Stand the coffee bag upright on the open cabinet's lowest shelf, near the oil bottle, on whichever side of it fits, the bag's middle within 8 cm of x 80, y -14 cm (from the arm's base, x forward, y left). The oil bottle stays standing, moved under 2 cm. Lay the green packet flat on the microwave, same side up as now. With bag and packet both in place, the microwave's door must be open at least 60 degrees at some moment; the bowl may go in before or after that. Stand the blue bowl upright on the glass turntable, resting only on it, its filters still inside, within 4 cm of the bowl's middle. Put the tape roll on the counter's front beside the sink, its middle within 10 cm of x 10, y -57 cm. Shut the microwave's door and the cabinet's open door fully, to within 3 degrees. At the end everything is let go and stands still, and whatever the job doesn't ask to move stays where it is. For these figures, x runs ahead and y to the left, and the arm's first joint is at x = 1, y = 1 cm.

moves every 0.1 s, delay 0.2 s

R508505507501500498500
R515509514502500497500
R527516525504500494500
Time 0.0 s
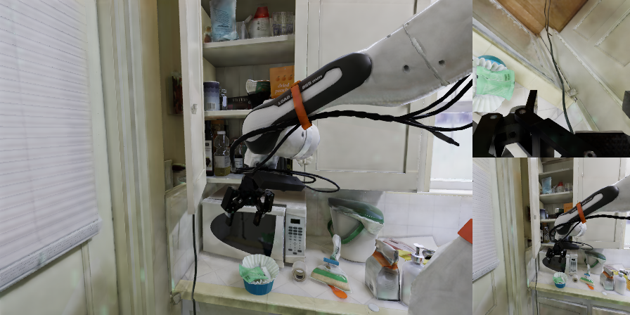C506 R505563403474597505415480450085e594472308

R536521534505499493500
R544527542507499491500
R549530546507498490500
R552533549508498489500
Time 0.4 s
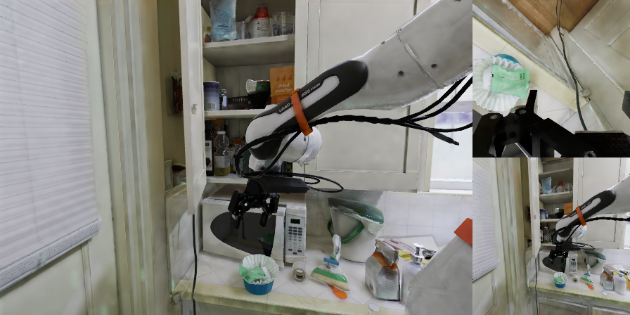C506 R514568411480598509414487451085e592471310

R553533550508498488500
R554534551508498488500
R553534551507497488500
R553533551507497488500
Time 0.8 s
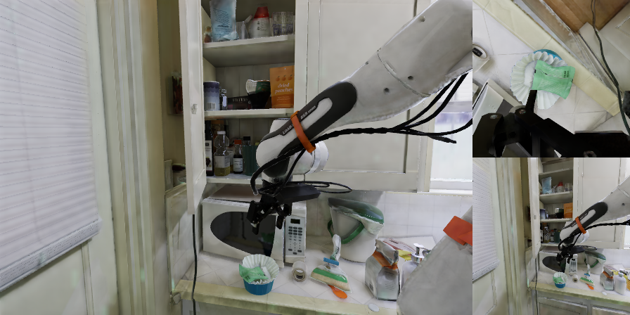C506 R529577425491598517413501450085e587470316

R553533552507497488500
R552533553507498488500
R551533554507498488500
R544534552506498490500
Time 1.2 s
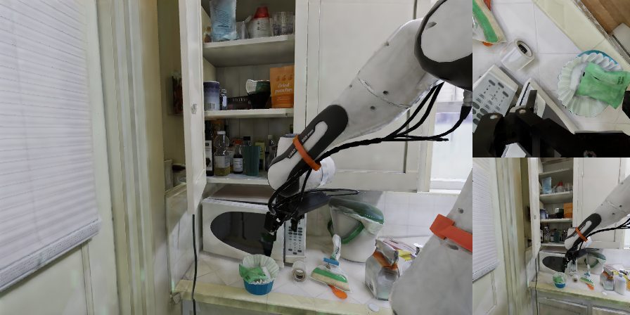C506 R544586437501597523415513450085e583469324

R537535549505499492500
R528535544504500495500
R522534539503500496500
R515529533502500497500
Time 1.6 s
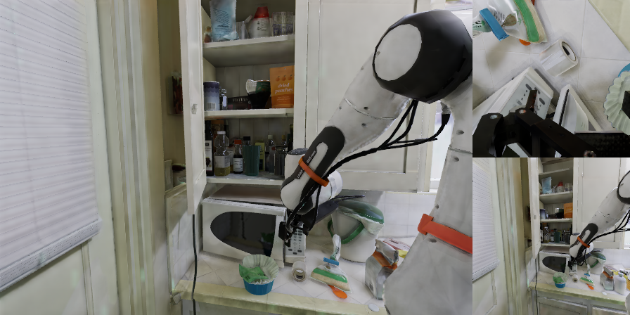C506 R558598450510595529417524449085e579471338

R511525528
R506515522
R504507516
R503500512
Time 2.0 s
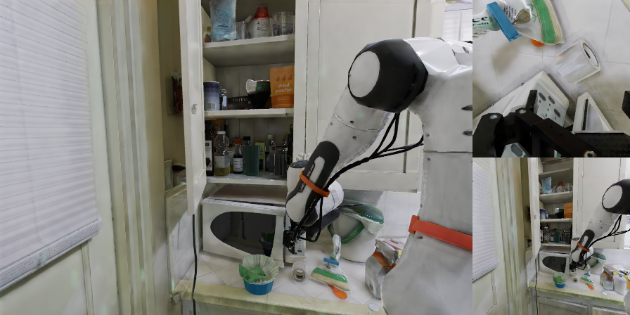C506 R562606456511595530418526449085e577474348

R503497510
R503496509
R503497508
R503498506
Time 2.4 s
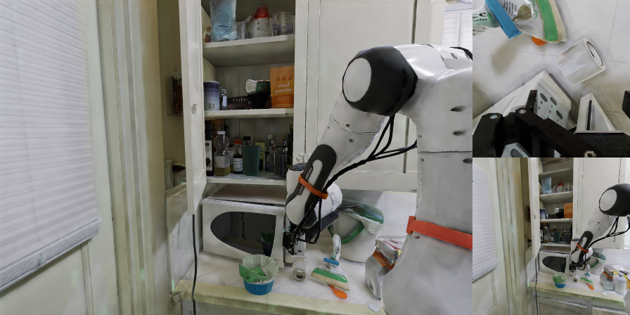C506 R562607458512595530418526449085e576475351

R502500504
R501501502
hold
hold
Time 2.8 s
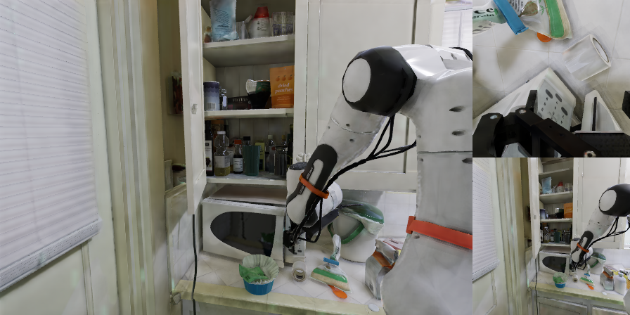C506 R563607459512594531418527449085e576475351

hold
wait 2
R499509500
R499518500
R499528501
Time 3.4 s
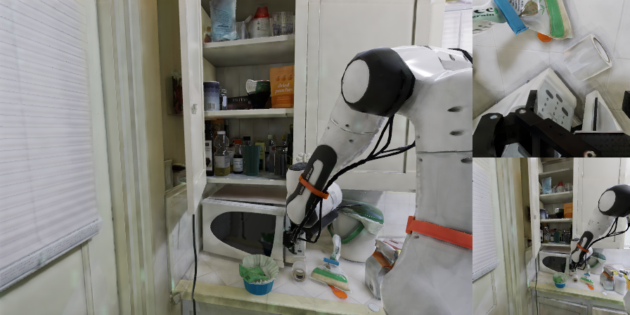C506 R563607460512594531418527449085e576475352

R500533501
R500535501500499500500
R499533502
R499531503
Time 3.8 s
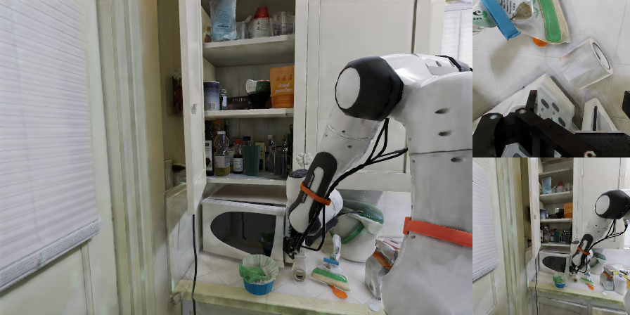C506 R563614459512594531418527449085e575477356

R498530503
R497526504
R497524504
R497521504
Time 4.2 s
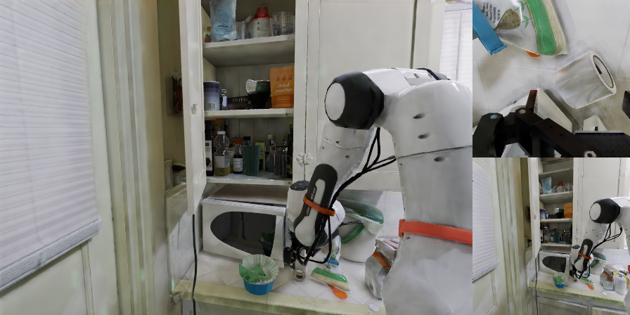C506 R564623459512594531419527449085e573481363

R498520503
R498517503
R498515503
R498513503
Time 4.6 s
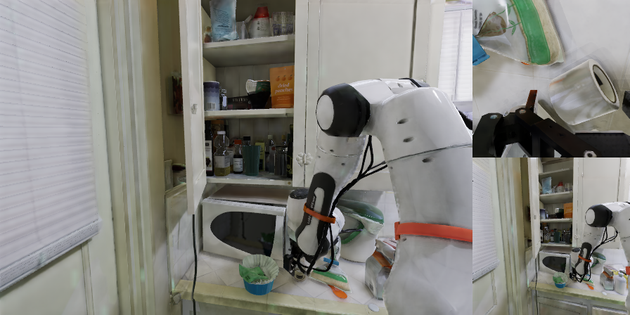C506 R564630460512594531419527449085e570484368

R498512503
R498508502
R498504502
R498501502
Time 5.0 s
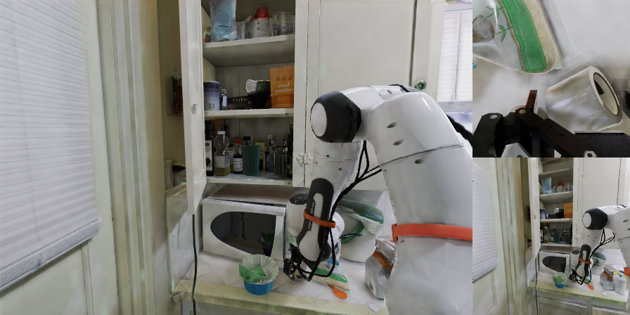C506 R564635460512594531419527449085e569487372

R498499502
R498498501500499500460
R498498500500499500460
R498499500500499500460
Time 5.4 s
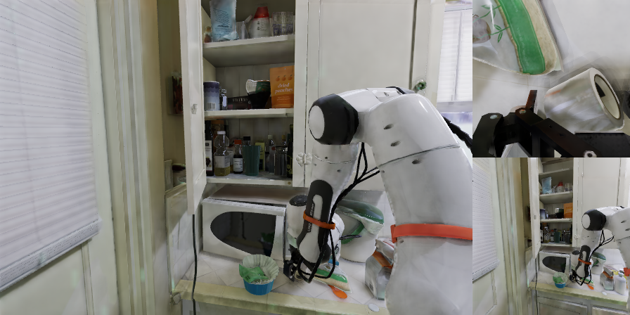C506 R564635460512594531419527449084e568488372

R498499499500499500460
R499499499500499500460
R500499500500499500460
hold
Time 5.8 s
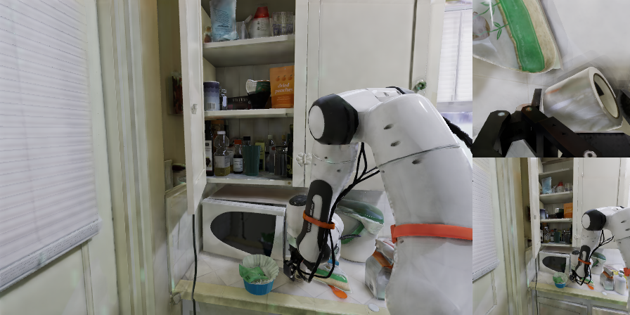C506 R563635461512594531419527448076e568488372

hold
hold
hold
hold
hold
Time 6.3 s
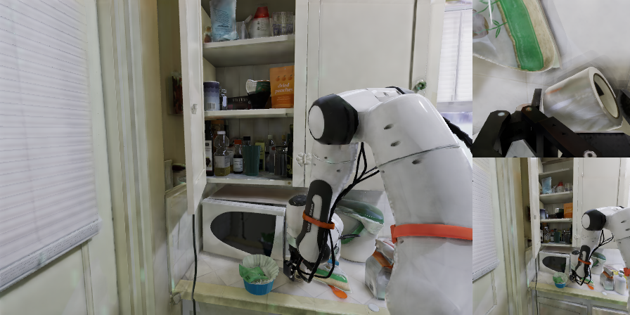C506 R563635461512594531419527448076e568488372

R500492499
R500485499
R499479498500501500490
R499474497
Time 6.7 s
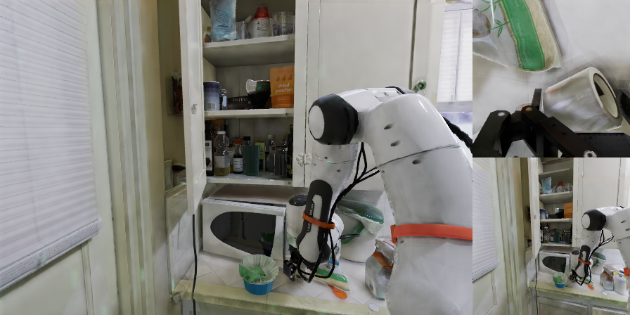C506 R563635461512594531420527447076e568488372

R500471494
R500470490
R500468488498502500490
R500467486498503500490
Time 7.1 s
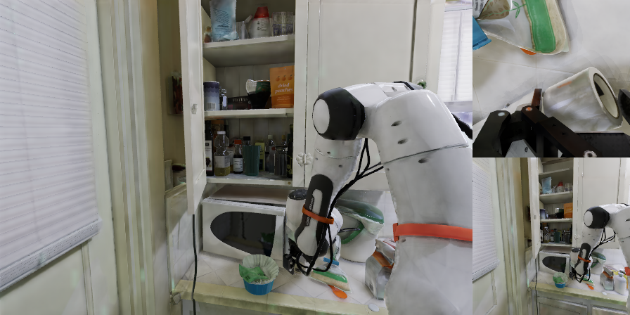C506 R563628463511594533420528448076e570484368

R500466486498502500490
R500465485498502500490
R500464485
R501462485497502500490
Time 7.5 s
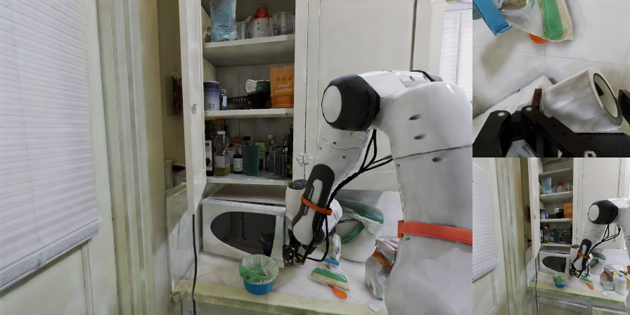C506 R562620463512593534419529449076e572481363

R501460480497501500490
R500458476
R500455467
R500453459
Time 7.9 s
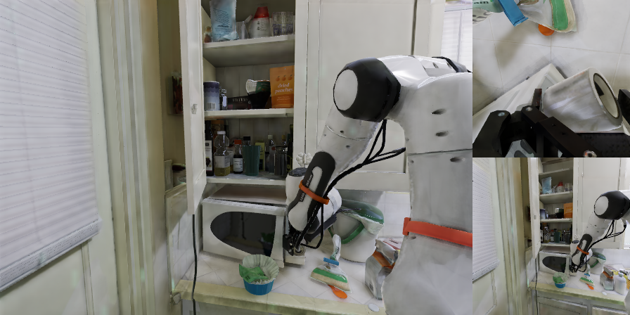C506 R562609463512593534419529449076e575476355

R500450453
R500449450
R500448449
R499449449
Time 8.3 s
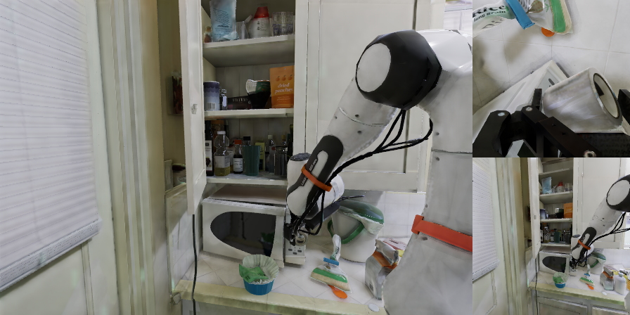C506 R562596456512594533419529449076e579472341

R498454451
R497458454
R497467460
R497474466
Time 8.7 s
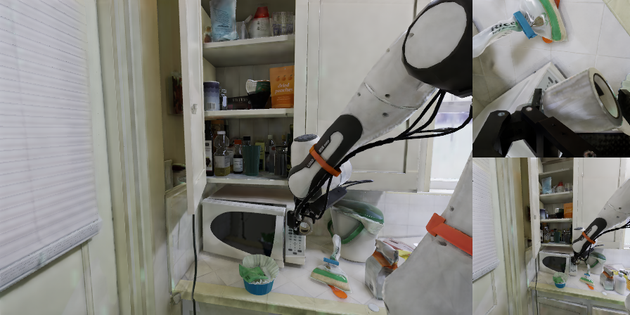C506 R563580445513594533419529449076e584470322

R497485474
R496493481
R496499485
R496501488
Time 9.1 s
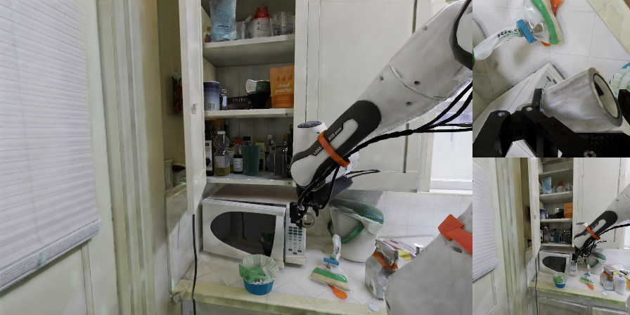C506 R563573440512593534419529449076e588470312

R496502489
R496501490
R496500492
R498499494
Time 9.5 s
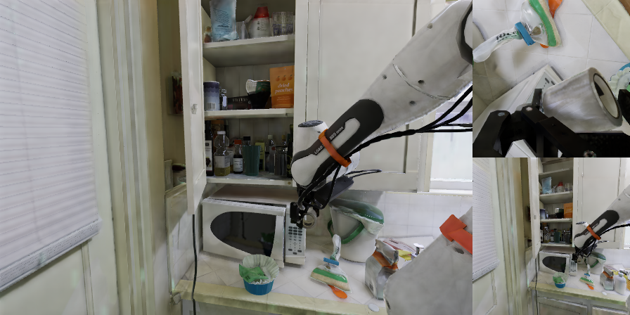C506 R563574438512594533419528449076e588470311

R499499496
R501499498
hold
hold
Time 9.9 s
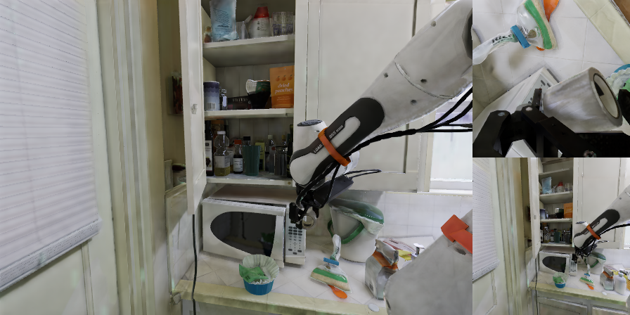C506 R562573436512594531418527449076e588471310

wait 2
R504501503e499500502
R515501506499501500490e496499503
R532501511499503500490e492499505
R554501517499506500490e488498508
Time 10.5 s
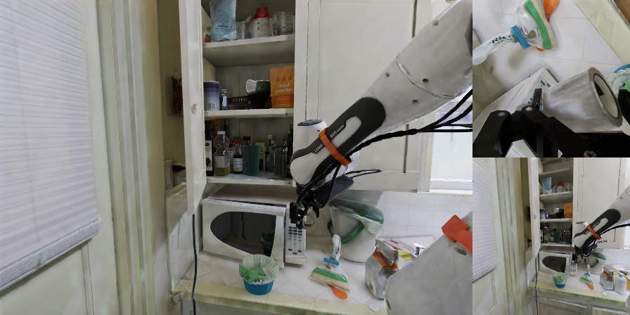C506 R562573436512594531419527449076e588471309

R575501521499508499490e484497512
R592502523499510499490e481497518
R605502522499511500490e480496525
R616502519500512500490e481496531
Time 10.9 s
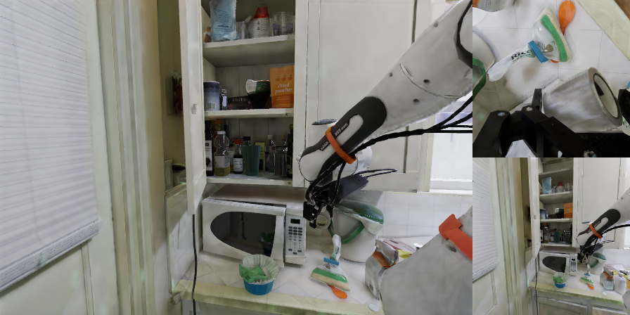C506 R577573438513595529416526453076e586471309

R625502512500512500490e485496535
R631503502501513499490e489496538
R633503492501513499490e495497539
R630503482501513498490e500498538
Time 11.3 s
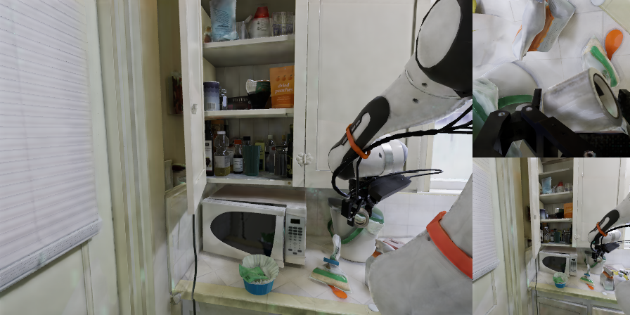C506 R612573438515595526410524463076e581470312

R624503473502512498490e506499536
R615503468502512497490e510499533
R603503465502511497490e512500529
R587503467502509497490e514500525
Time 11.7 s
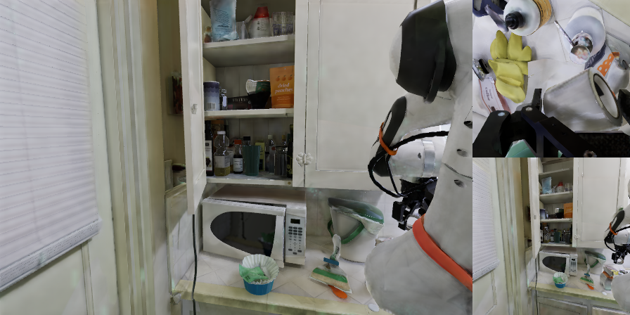C506 R654574427519595524406525478076e580469320

R568502474502507498490e514500521
R548502485501505498490e512500517
R530501496501503498490e510500514
R518501505
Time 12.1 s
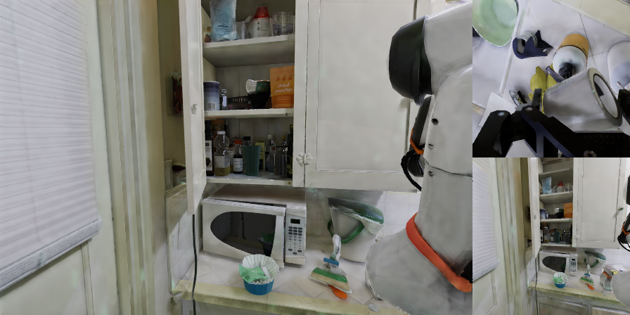C506 R674574416522595523405526485076e581469324

R512501508
R511501508
R512501506
R513501505
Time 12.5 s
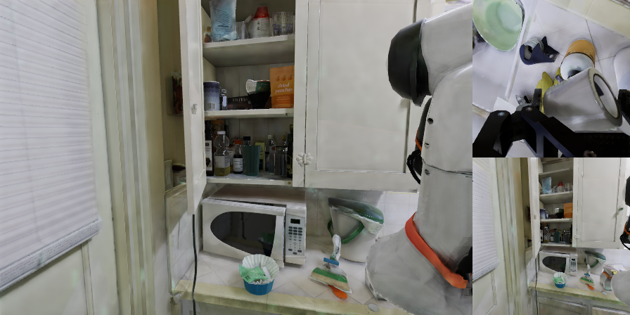C506 R676574415523595523405526486076e582469325

R512502504
R509502504
R505501503
R501500502
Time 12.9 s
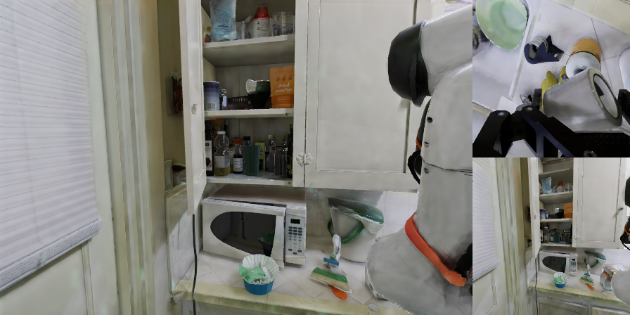C506 R679574416524594524405528487076e583469326

hold
R498499499
R498499498
R498499498
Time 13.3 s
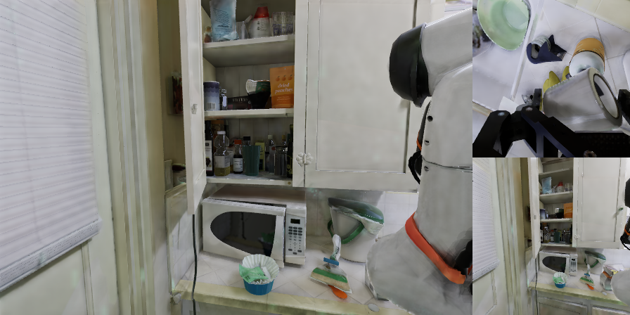C506 R680575417524594524405528487076e584470327

R498499498
R498499498
R498499498
R498499498
R498499498
R498499498
R498500498
R498501498
R498501498
R498501498
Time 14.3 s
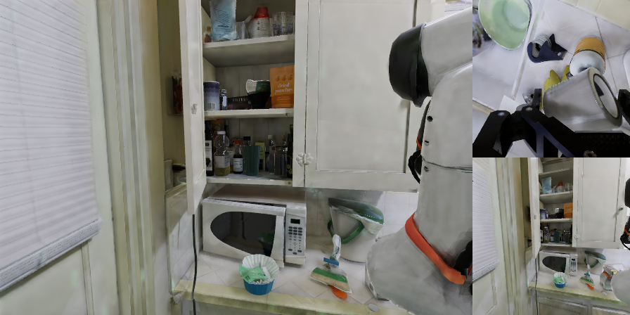C506 R680574417525594524405528487076e583469327

hold
hold
hold
hold
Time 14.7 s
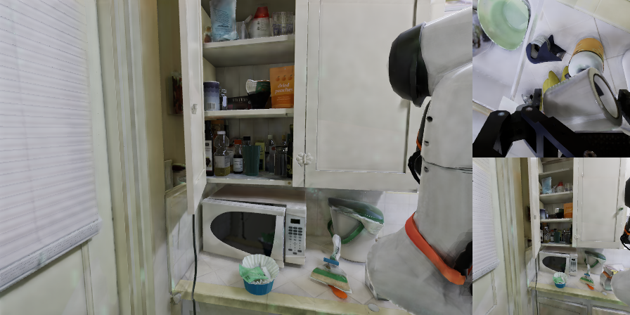C506 R680574416524594524405528487076e583469327

hold
R505509497500501501490
R509518494500503501490
R516531489500505501490
R523541487500507500490
R527554488501508500490
R528563489501508500490
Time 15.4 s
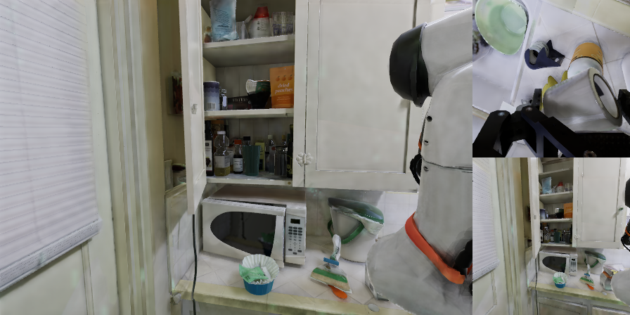C506 R681578414524594523404527490076e585470328

R525571494500506501490
R523576498500504500490
R519577503
R517577506
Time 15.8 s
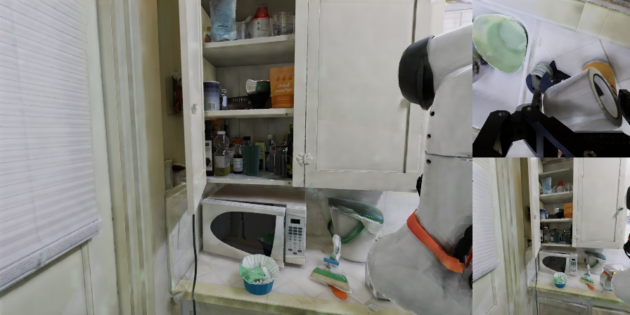C506 R687597409525594522403526499076e595472337

R513570509
R512563513
R513552516
R513544517
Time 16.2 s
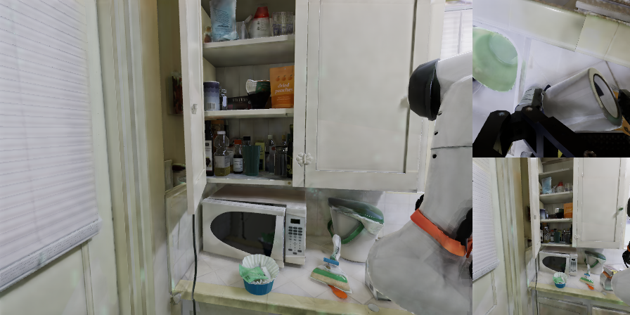C506 R688615408525594521403526500076e606477346

R513534515
R511527513
R510521511
R509518510
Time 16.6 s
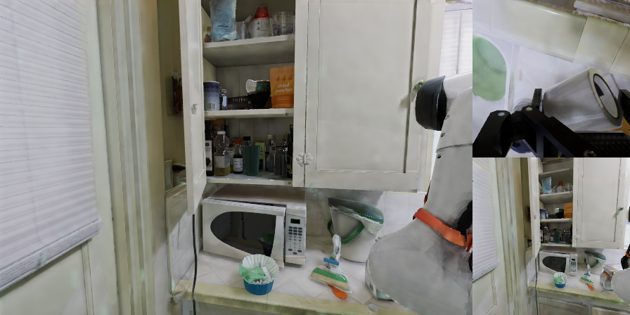C506 R689627410525595521403526500076e615483353

R508518509
R507518508
R507515508
R507512507
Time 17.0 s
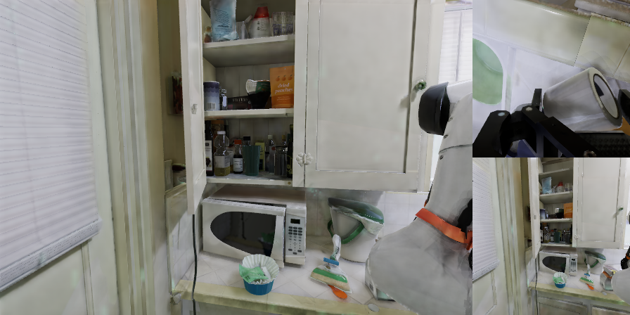C506 R690631411525595521403526500076e618485355

R507508508
R507506508
R506506508
R506506507
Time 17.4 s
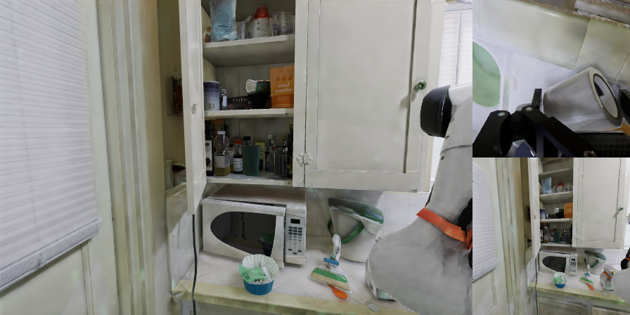C506 R690633411525595521403526500076e620487356

R505506506
R504505504
R502503502
hold
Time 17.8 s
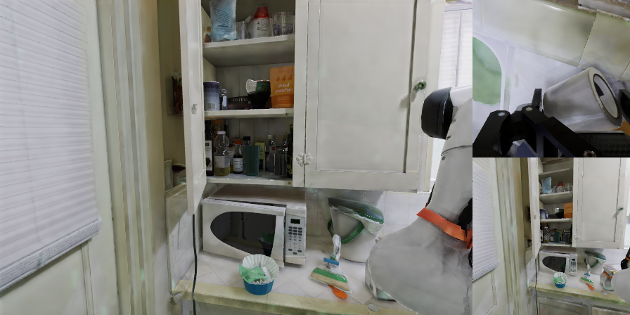C506 R691634412526594521404526499076e621488356

hold
hold
R499498499
R499498499
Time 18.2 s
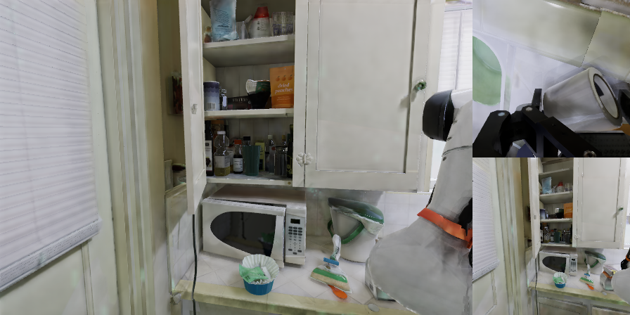C506 R692635413526594522404527499076e622488357

R499498499
R499498499
R499498499
R499498499
R499498499
R499498499
R499498499
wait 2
R498500498
R498501498
R498501498
R498501498500500501514
R498500499500500501508
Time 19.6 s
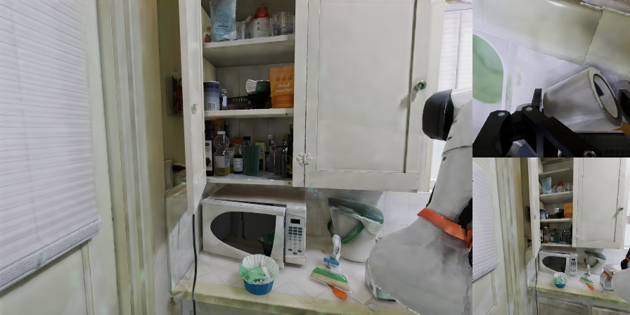C506 R692634413526594522404527499076e622488357

R499500499500500501508
hold
hold
hold
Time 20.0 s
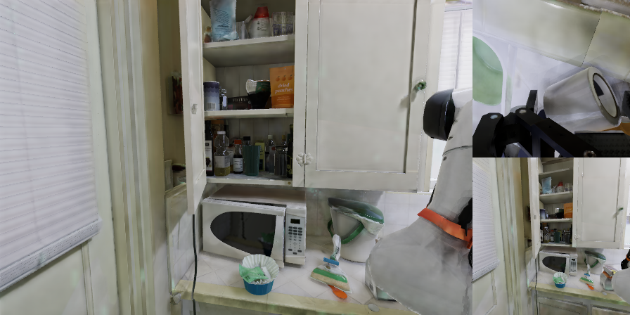C506 R692634412526594522404527499084e622488356

hold
hold
hold
hold
hold
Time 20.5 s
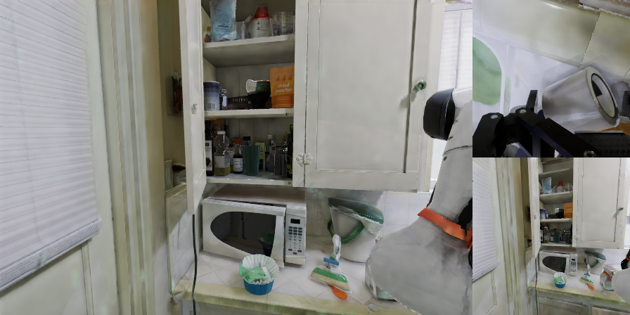C506 R692634412525594522403526499084e622488356

R500489499
R499478497
R499467495
R498459492
R497453490
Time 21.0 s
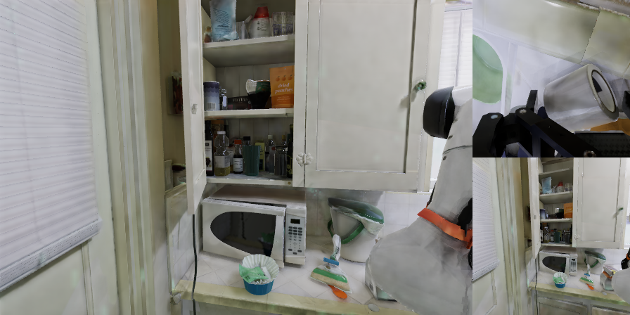C506 R692632413525594522403526499084e620486355

R496451490
R494444492
R492438493
R490430495499501499494
